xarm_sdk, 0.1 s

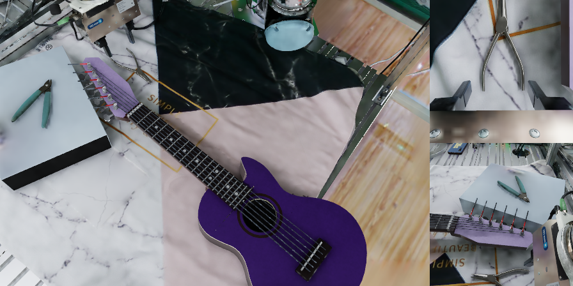R 403 -222 32, 4 30 -95, 99 -14 0, 65. Camera 795 335 758, -40 -24 -88, -61 79 6
arm.set_servo_cartesian([402.9, -222.3, 32.1, -179.9, -17.7, 81.9])
arm.set_gripper_position(500)

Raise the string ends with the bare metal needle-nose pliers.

arm.set_servo_cartesian([402.9, -222.4, 27.1, -179.6, -18.0, 82.1])
arm.set_gripper_position(498)
